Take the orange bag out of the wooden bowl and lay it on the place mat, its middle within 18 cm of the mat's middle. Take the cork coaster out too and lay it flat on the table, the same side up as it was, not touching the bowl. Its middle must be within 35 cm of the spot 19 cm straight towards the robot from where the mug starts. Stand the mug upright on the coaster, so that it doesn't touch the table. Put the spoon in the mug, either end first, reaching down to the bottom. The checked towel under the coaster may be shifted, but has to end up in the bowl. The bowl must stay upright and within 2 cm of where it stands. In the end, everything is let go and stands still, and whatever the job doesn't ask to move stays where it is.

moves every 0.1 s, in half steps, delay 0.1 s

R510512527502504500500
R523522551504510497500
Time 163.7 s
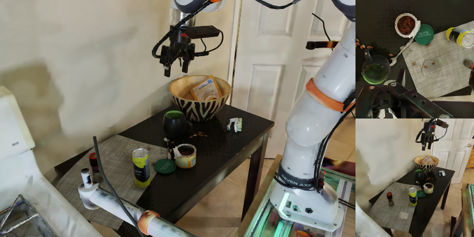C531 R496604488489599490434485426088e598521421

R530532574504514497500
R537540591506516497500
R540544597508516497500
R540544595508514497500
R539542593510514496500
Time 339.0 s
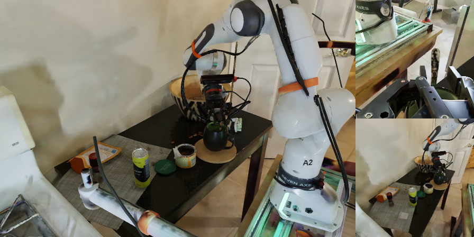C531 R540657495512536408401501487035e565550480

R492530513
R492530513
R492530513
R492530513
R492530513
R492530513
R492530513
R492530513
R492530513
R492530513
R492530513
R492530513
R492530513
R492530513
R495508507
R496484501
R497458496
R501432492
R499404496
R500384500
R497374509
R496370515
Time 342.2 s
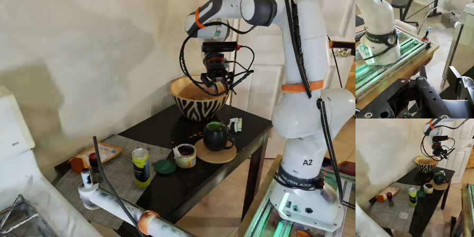C531 R540625499512538408401500487035e570540472

R492494499
R494496501
R496498501
hold
hold
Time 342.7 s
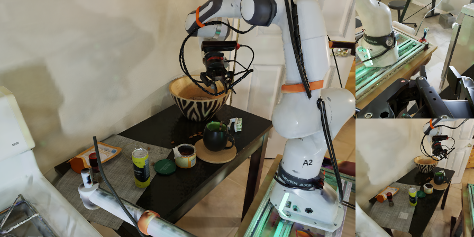C531 R539624499511537408401500488035e570540472

hold
hold
hold
hold
hold
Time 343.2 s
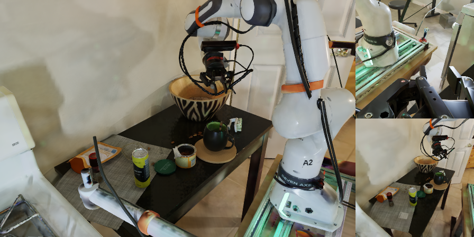C531 R539624499511537408401500488035e569540472

hold
hold
hold
hold
hold
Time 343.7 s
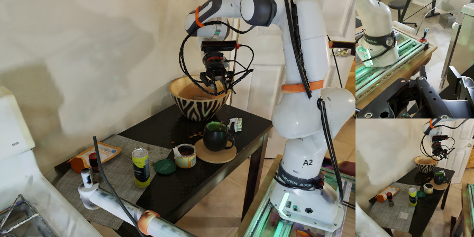C531 R539624499511537408401500488035e569540472

hold
hold
hold
hold
hold
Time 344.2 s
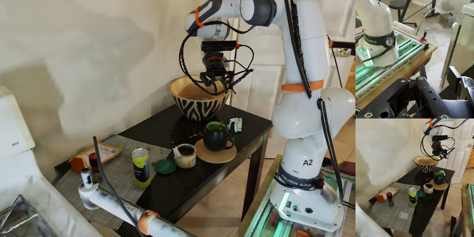C531 R539624499511537408401500488035e569540472

done
